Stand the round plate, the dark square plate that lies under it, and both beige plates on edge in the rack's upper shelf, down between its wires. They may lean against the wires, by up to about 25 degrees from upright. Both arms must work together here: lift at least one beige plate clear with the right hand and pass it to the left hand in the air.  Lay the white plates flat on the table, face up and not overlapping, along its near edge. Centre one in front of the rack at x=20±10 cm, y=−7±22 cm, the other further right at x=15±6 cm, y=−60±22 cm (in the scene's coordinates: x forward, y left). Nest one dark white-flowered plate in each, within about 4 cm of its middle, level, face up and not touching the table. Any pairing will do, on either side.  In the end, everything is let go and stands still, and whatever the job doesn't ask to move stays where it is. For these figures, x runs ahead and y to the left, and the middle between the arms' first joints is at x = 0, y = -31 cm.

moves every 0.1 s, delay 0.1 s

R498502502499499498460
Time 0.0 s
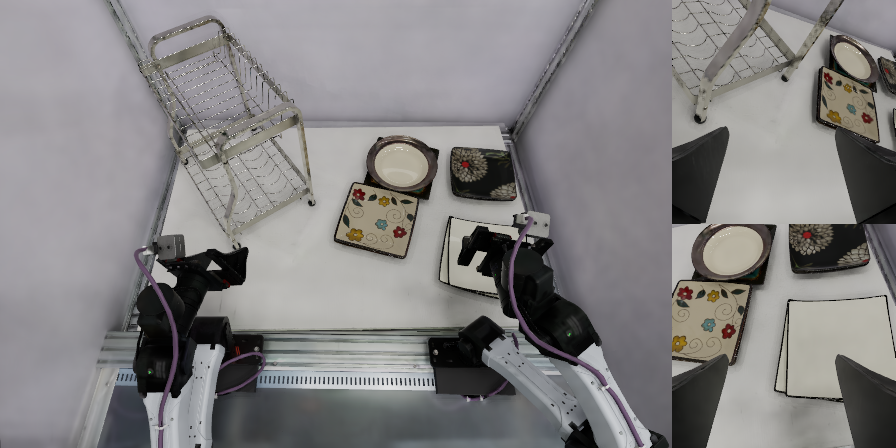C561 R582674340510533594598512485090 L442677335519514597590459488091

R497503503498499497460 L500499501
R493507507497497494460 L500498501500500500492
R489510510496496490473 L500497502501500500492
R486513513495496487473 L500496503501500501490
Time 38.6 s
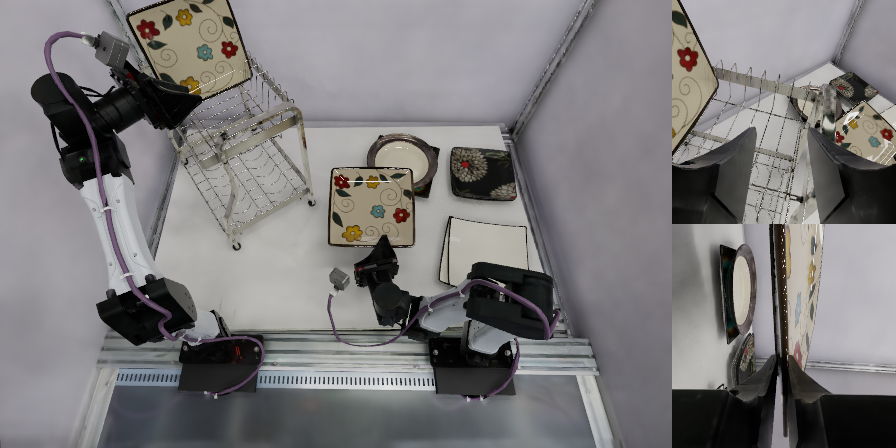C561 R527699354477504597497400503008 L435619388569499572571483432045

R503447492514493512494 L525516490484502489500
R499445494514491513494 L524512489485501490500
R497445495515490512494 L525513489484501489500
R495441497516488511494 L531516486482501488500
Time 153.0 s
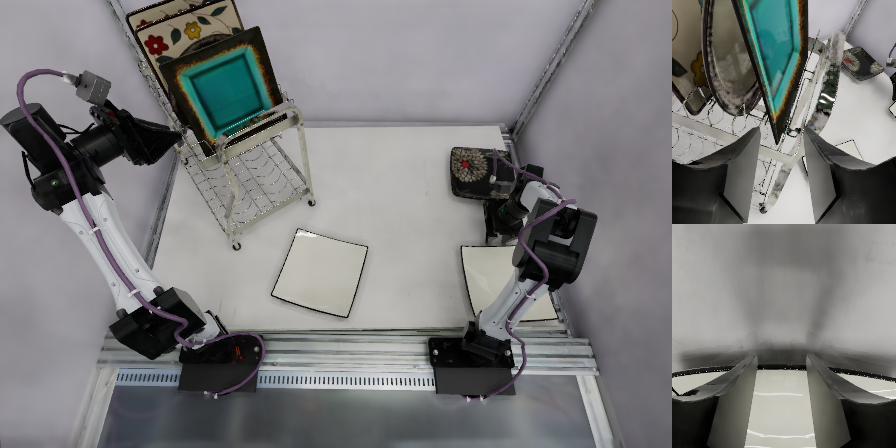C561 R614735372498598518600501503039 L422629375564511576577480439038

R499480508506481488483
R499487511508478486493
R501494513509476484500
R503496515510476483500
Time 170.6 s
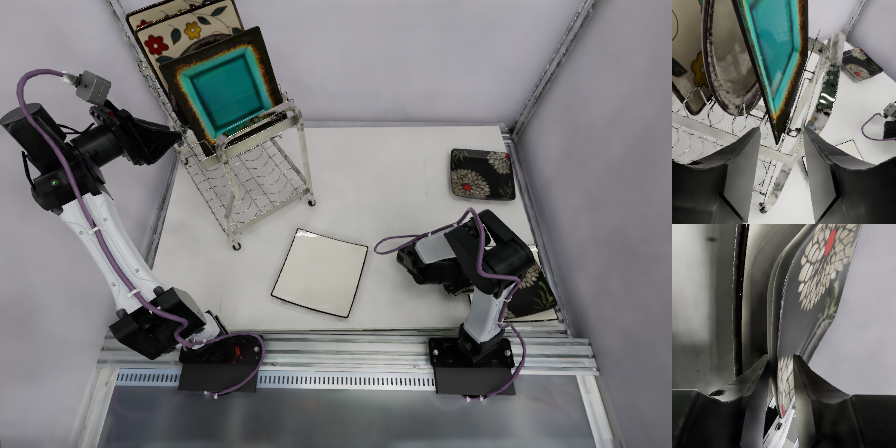C561 R597734336585549519547413513020 L422629375564511576577480439038

R471484495500502504506
R472479495500503505506
R477481502498500505509
R478484511498495507505
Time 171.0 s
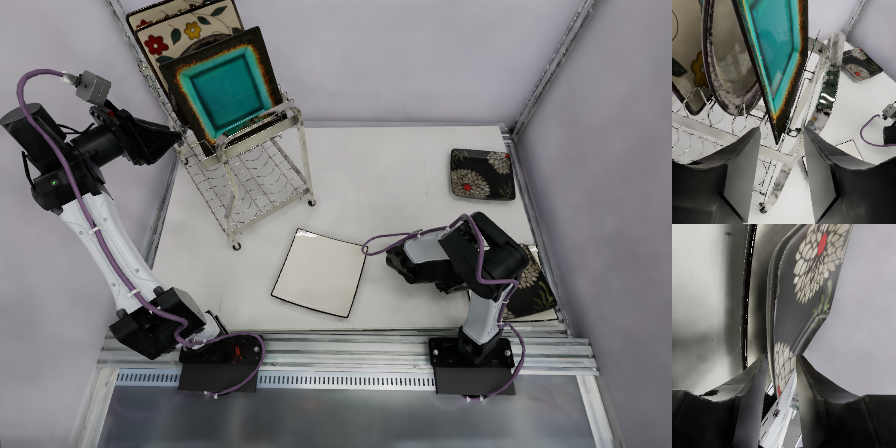C561 R589728338584548523546413515026 L422629375564511576577480439038

R479492525498489508500
R478499536498484509500
R480504533499485508500
R480506542500483508500
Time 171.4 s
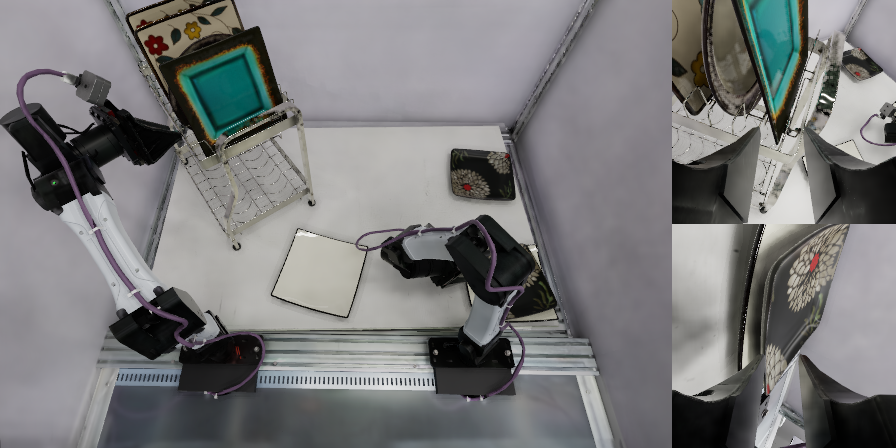C561 R586726344580553530547415524029 L422629375564511576577480439038

R481505549501481508500
R483503546503483508500
R486501551504482508500
R489500554503480508500
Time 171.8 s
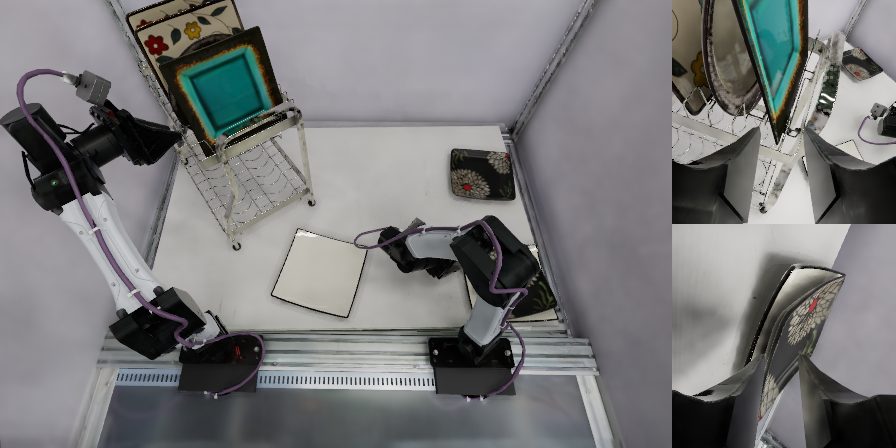C561 R583728354572556541545418534029 L422629375564511576577480439038

R492500547503482507500
R497498550503481507500
R498498553503478507500
R497499547503480508500
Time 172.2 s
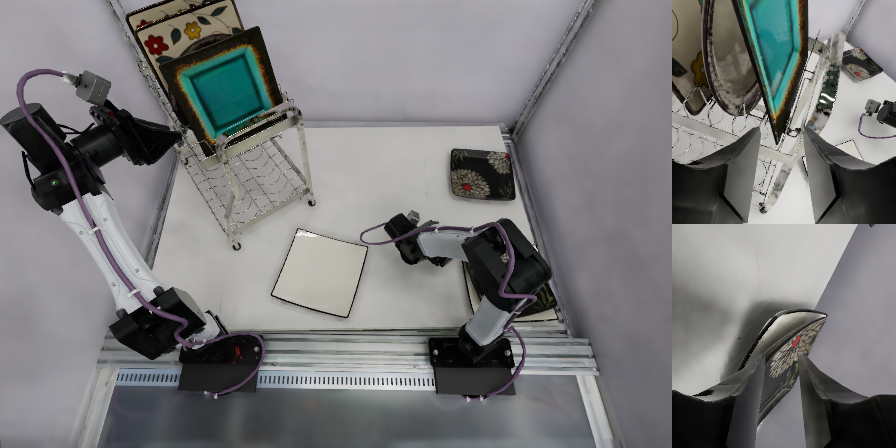C561 R585728364565558549539419544029 L422629375564511576577480439038

R501498550504478509500
R502497553504475509500
R500496548505477509500
R506493550507475509500
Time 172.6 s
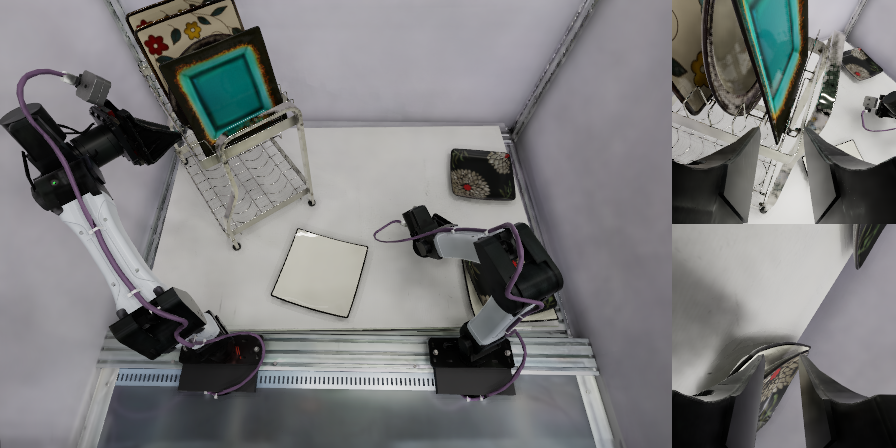C561 R591729371558561554534422552029 L422629375564511576577480439038

R506491552508472509500
R502490546509475509500
R508487548511473508500
R508485550513469507500
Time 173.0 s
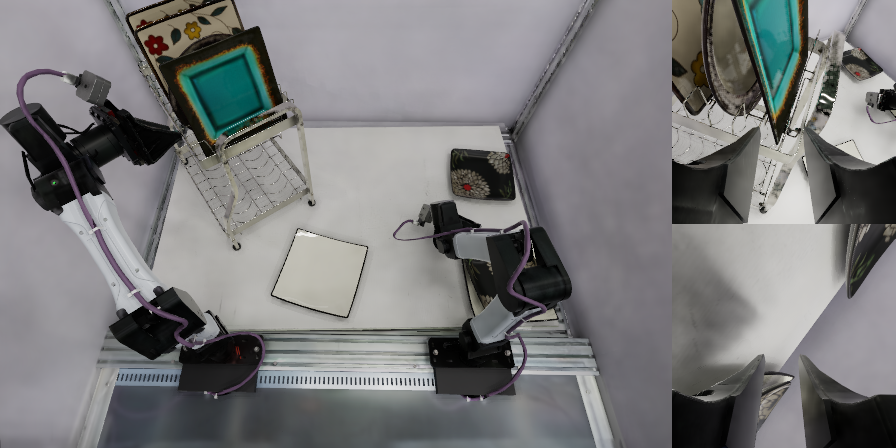C561 R598731378547565560529425559029 L422629375564511576577480439038

R502485544513473507500
R507482544515473505500
R503481545515471505500
R503482541515472504500
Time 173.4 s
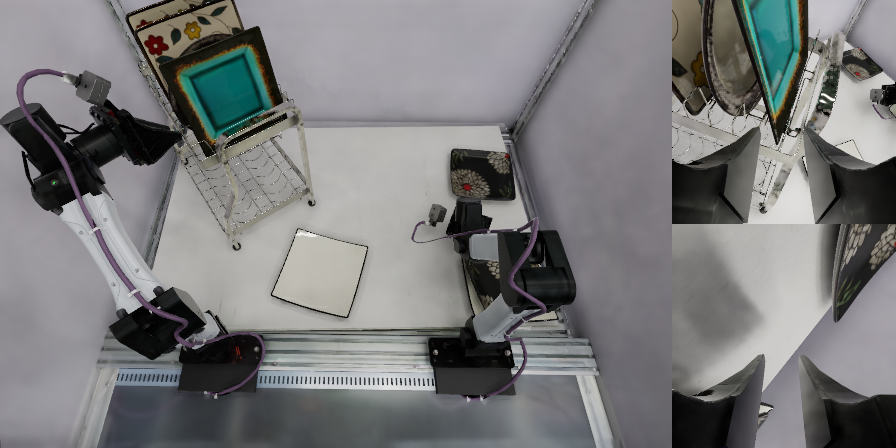C561 R606732385532565569520425563029 L422629375564511576577480439038

R504486538513476504500
R496488537513477503500
R493488536513479503500
R493484535514482503500
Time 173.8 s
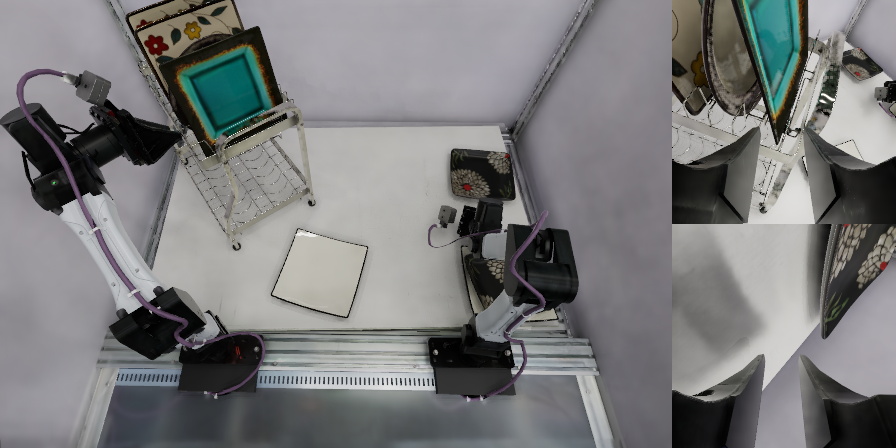C561 R611735388521566572513425565029 L422629375564511576577480439038

R494480536514486503500
R492478537514488502500
R491478538514489502500
R493479536514491502500
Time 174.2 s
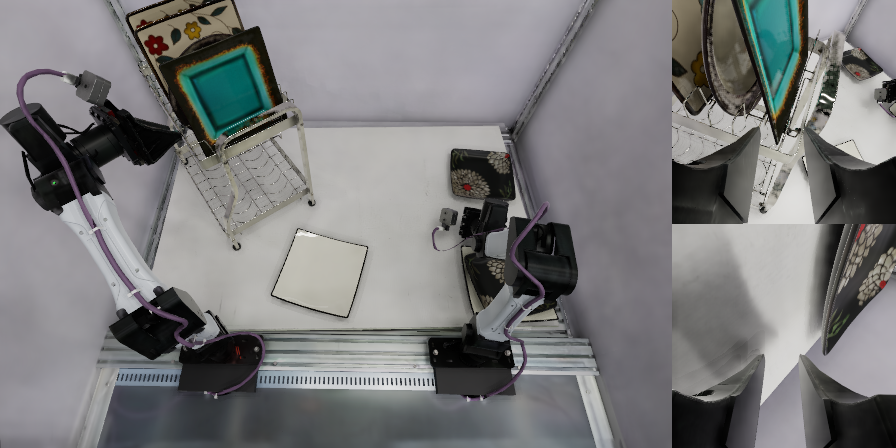C561 R611736391517566574509425565029 L422629375564511576577480439038

R494480534514492502500
R495479533514493503500
R495477531514493503500
R494475529514494503500
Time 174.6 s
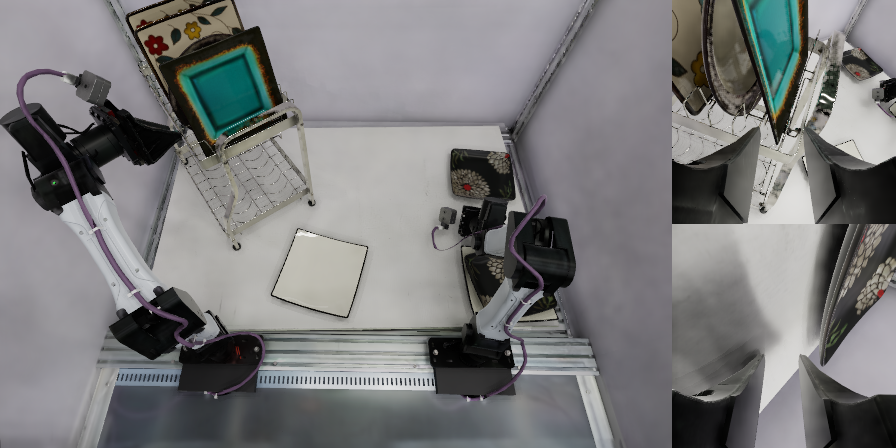C561 R612738393515566574508425565029 L422629375564511576577480439038

R494475527514494502500
R493476526513494502500
R493476526513494502500
R493477525513494502500
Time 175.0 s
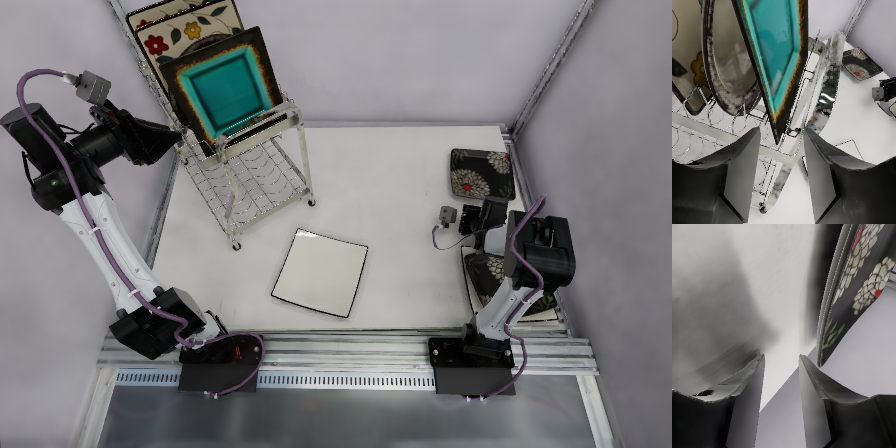C561 R612737394515565575508424564029 L422629375564511576577480439038

R493478523512494502500
R494483517510495502500
R496488511507496501500
R498493507504498501500
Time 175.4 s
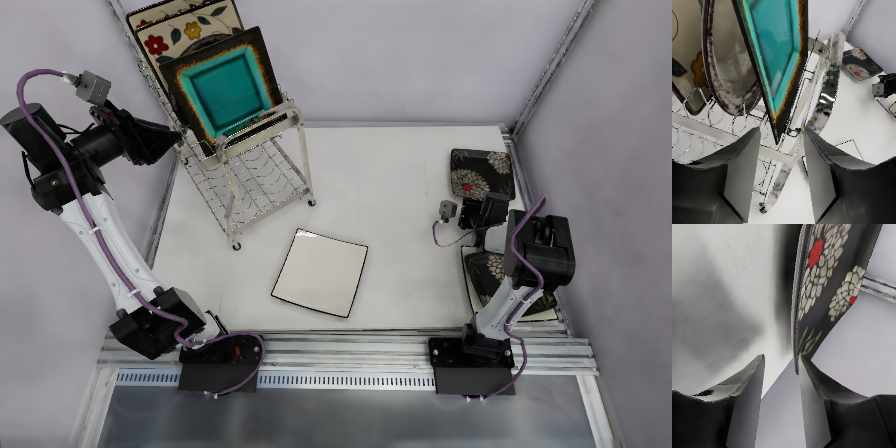C561 R610732399510558581507418557029 L422629375564511576577480439038

R500497503
hold
R502501498
R502502498
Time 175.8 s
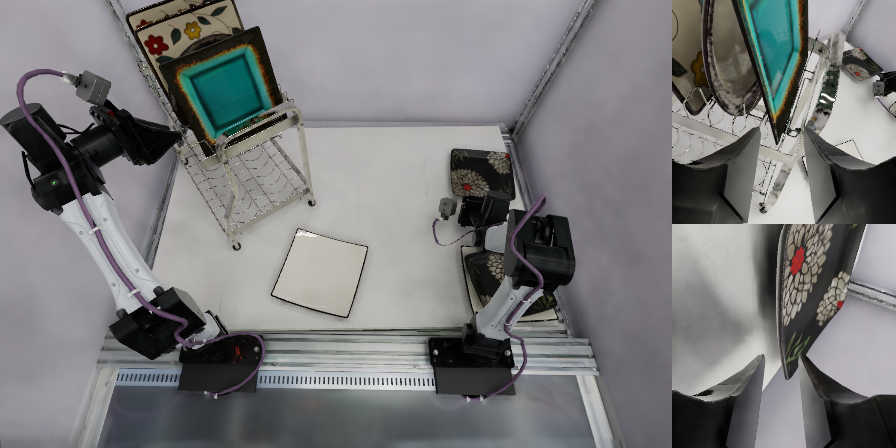C561 R610731400509556583507417555029 L422629375564511576577480439038

R501502498
R501502498
R501502498
R500502498
R500502498
R500502498
R500502498
R500503501
R501504503
R502506510
R503508516
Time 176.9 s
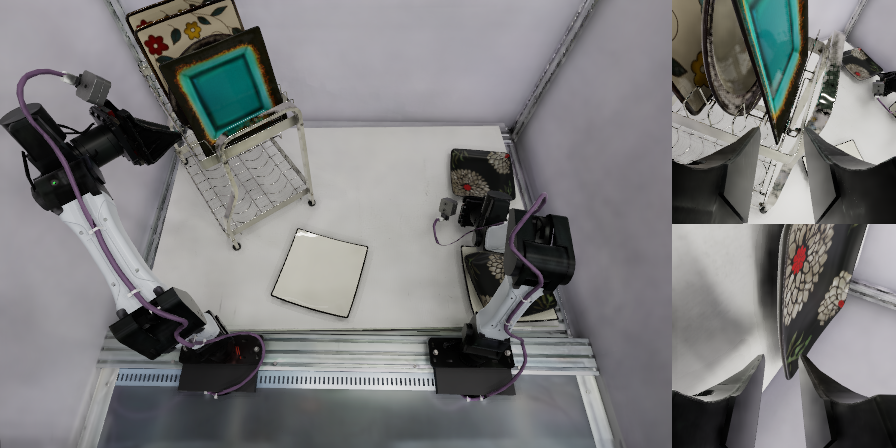C561 R610732401509556582507417556029 L422629375564511576577480439038

R504509521
R503510523
R503509523
R502507523
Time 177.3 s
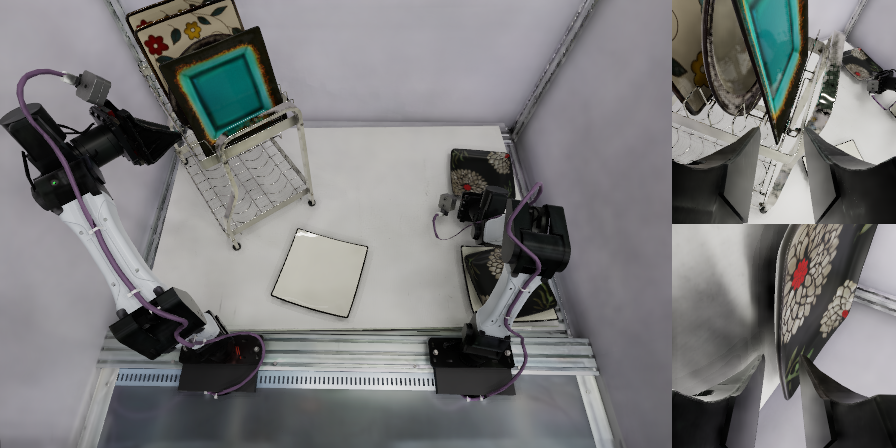C561 R611736408509557582507418557029 L422629375564511576577480439038

R501504516
R500500509
R500499503501501500471
R500498502501501500471
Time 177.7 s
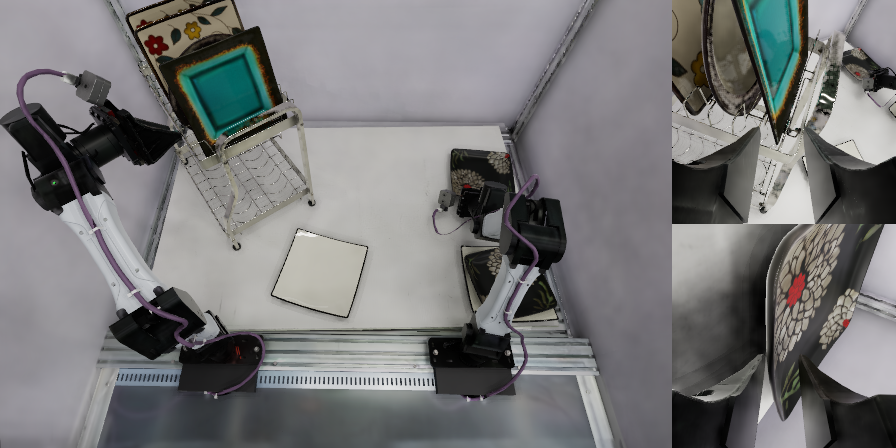C561 R612737411509557582507418557024 L422629375564511576577480439038

R500498502501501500482
R500496503
R500497503
R500497503
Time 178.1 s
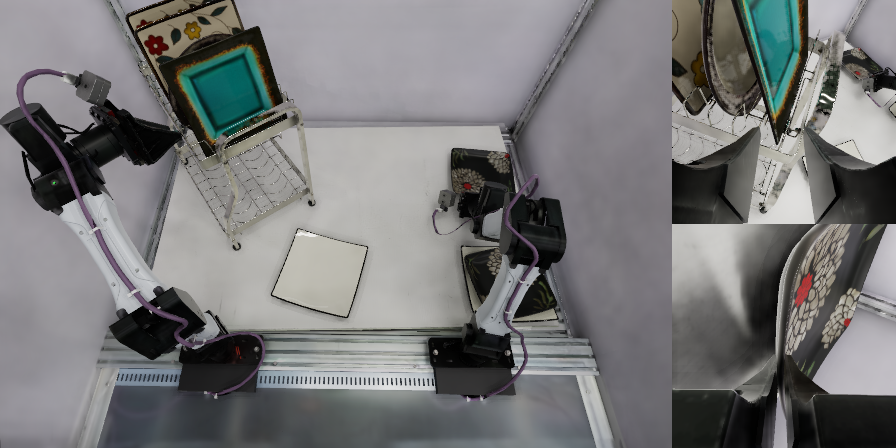C561 R612738411509558581507418557005 L422629375564511576577480439038

R500494503
R500492502
R500482502503500500497
R499473501505500499497
R489464496507498499497
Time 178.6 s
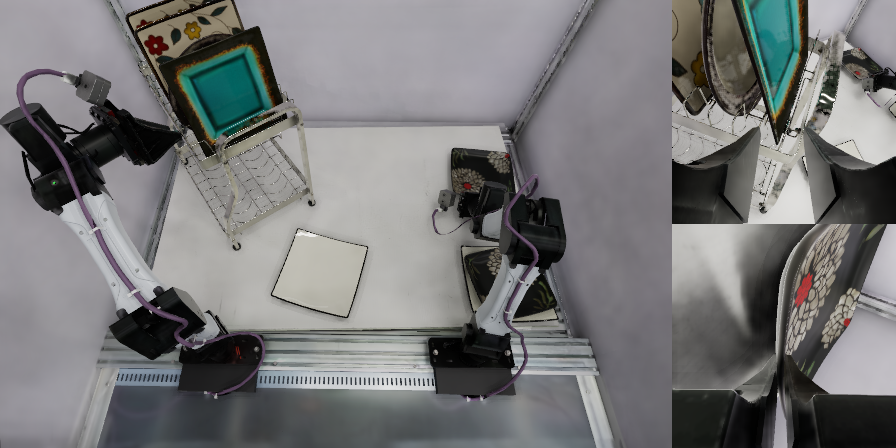C561 R612737411509558581507418557005 L422629375564511576577480439038

R479456491508496499497
R467459486508492498497
R458459488509489498497
R456459492511488497497
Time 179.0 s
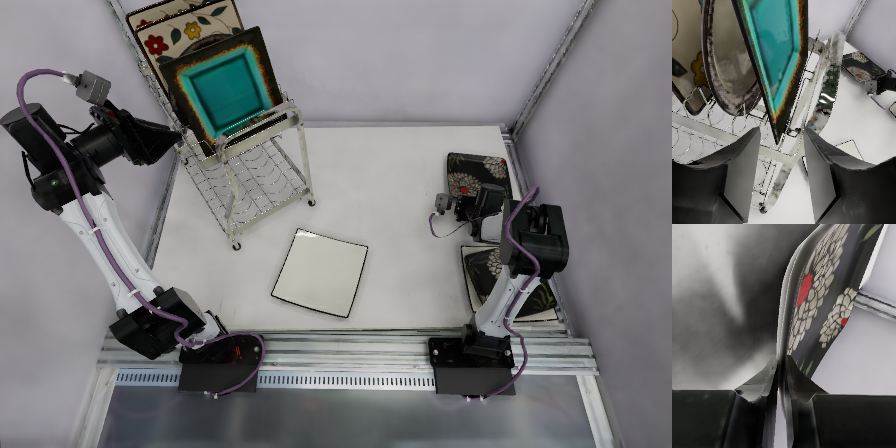C561 R606736405506561579507421561005 L422629375564511576577480439038

R456459493512487497497
R456459493512488497497
R458459493513488498497
R458459493513488498497
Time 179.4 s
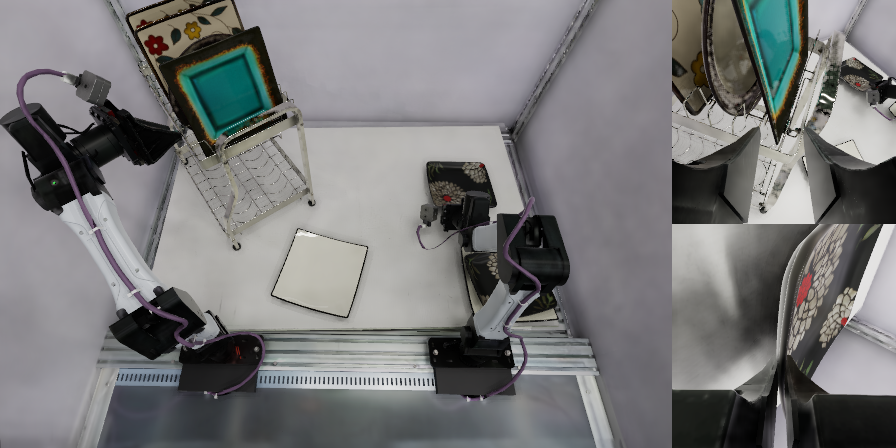C561 R593734398497563577500423563005 L422629375564511576577480439038

R458460492513488498497
R458461491514488499497
R458461491514487499497
R459463490514487500497
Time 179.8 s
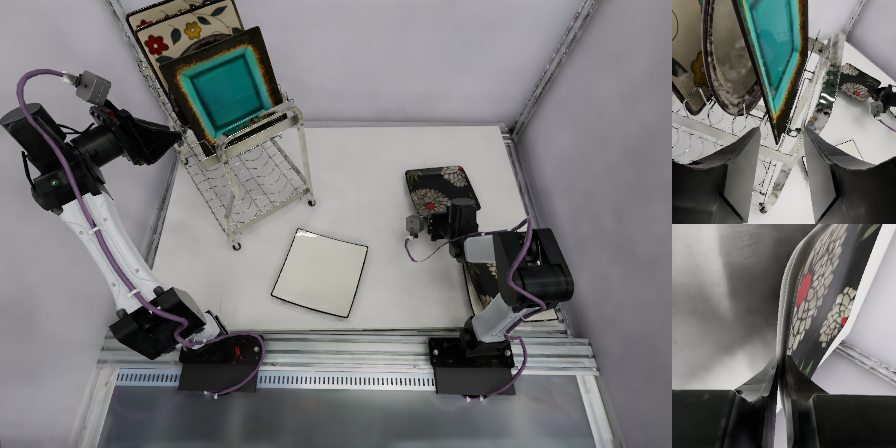C561 R579732391488564576491423564005 L422629375564511576577480439038

R460463490514488500497
R459464489514487500497
R458465488513487501497
R459467487513487502497
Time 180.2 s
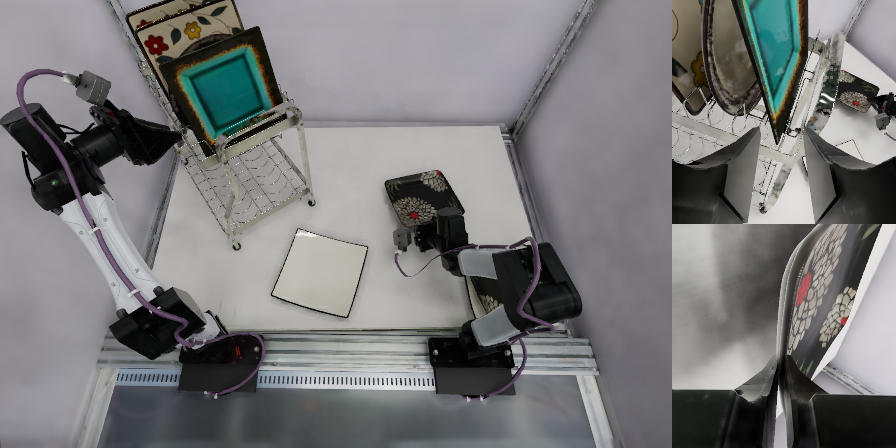C561 R567731383478564574483423562005 L422629375564511576577480439038

R459468486513486502497
R460469485513486503497
R460470485512485503497
R459469484512485504497
